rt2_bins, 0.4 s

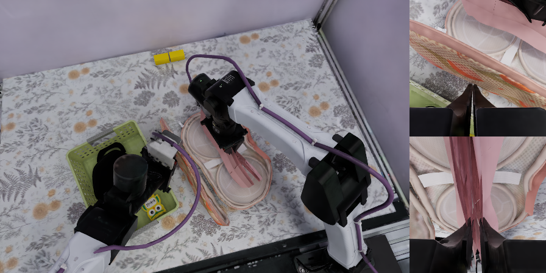R 339 -118 85, -4 -2 -100, 28 -96 1, 9. L 332 36 135, 59 -61 -53, -71 -70 0, 0. Camera 149 -3 772, 33 -8 -94, -24 -97 0

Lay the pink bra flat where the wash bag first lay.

0 129 126 129 128 128 128 255 128 128 128 128 128 128 255
